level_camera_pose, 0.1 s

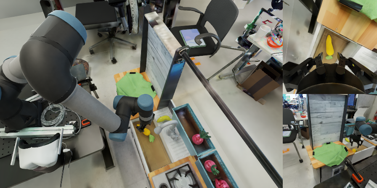R 32 885 291, 3 99 -10, 69 5 73, 53. Camera 891, 0 86 51, 100 0 0
R508721323503599490569505573053

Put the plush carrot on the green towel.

R508725322503599490567505574053
